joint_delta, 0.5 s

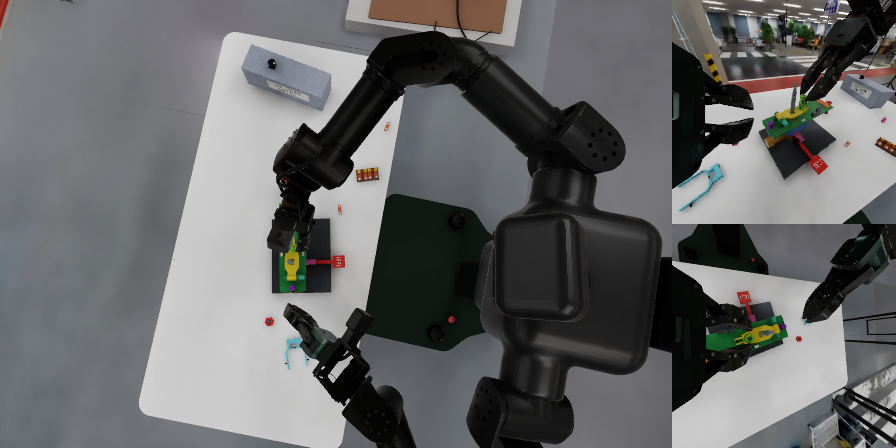R joints -104 -27 113 -92 -73 36 26, 485 30 165, 5 50 -86, 100 -10 0, 27. L joints -14 76 -39 -140 -20 32 -27, 449 183 168, 66 -39 -65, -63 18 -75, 18. Camera 368 57 1193, 2 -11 -99, -98 -22 1

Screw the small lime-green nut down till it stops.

R508544547616663325721500 L500500500500500500500499
